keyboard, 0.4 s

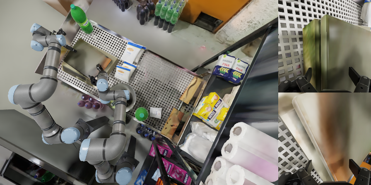R -315 1221 299, -20 80 56, -44 -58 68, 87. L -569 1227 470, 57 79 -23, 65 -60 -47, 87. Camera 1333, -1 100 8, 100 1 0

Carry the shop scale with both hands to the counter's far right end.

-
